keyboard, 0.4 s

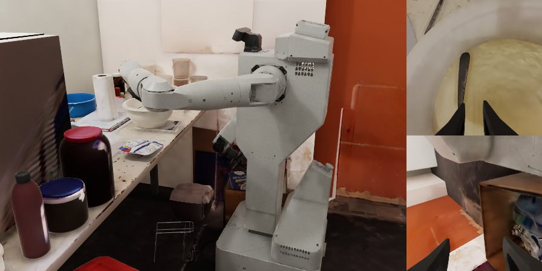R 266 887 1912, 82 54 -20, -49 84 23, 54. L -292 454 1750, 24 83 51, 83 10 -55, 18. Camera 581, 0 34 94, 100 0 0

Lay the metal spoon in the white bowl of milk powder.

L> a5 r55 s17 k1 z27
